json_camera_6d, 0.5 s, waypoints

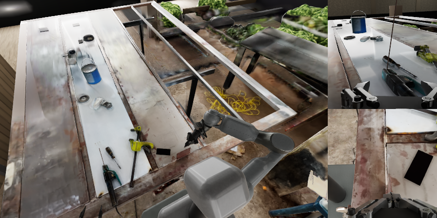R 147 266 1103, -45 72 53, -43 -69 58, 0. L -396 551 888, -5 -59 81, 100 -3 3, 89. Camera 1178, 0 -64 -77
{"right": {"position": [0.147, 0.266, 1.103], "rotation": [-0.782, -0.030, -0.623, -0.433, -0.693, 0.577], "gripper": 0.000}, "left": {"position": [-0.396, 0.551, 0.888], "rotation": [-0.007, -0.808, -0.589, 0.999, -0.033, 0.033], "gripper": 0.089}}

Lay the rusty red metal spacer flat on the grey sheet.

{"right": {"position": [0.152, 0.296, 1.142], "rotation": [-0.779, -0.042, -0.625, -0.427, -0.695, 0.578], "gripper": 0.030}, "left": {"position": [-0.396, 0.551, 0.888], "rotation": [-0.007, -0.808, -0.589, 0.999, -0.033, 0.033], "gripper": 0.089}}
